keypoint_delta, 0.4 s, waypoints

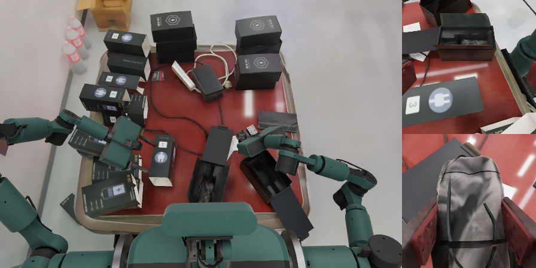R 163 1026 500, -34 83 44, 85 7 52, 39. L -183 935 394, 74 64 -19, -25 0 -97, 86. Camera 1183, -1 89 46, 100 1 0

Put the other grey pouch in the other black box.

R555498424551512516484504476 L500500500499500496501500505
